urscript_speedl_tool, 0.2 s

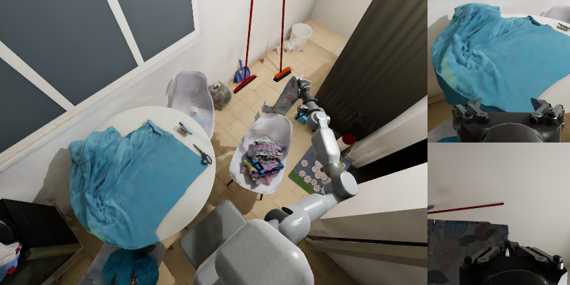R 508 937 827, -10 12 99, 5 -99 12, 9. L -435 1153 -177, -20 58 79, 96 -4 28, 89. Camera 1335, 0 91 41, 100 0 0

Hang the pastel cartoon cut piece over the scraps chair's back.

speedl(in_tool([0.009, -0.104, -0.104, 0.07, 0.00, 0.01]), a=5) # right
rq_move(255) # right
speedl(in_tool([0.000, 0.000, 0.000, 0.00, 0.00, 0.00]), a=5) # left
rq_move(0) # left
